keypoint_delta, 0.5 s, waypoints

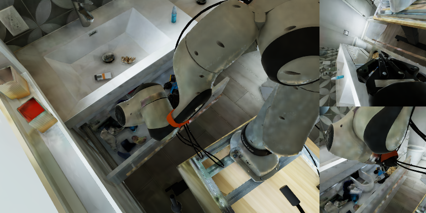R 107 784 417, 69 56 46, -15 73 -66, 0. Camera 789, 0 89 45, 100 0 0

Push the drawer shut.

R540526410493520489487514499
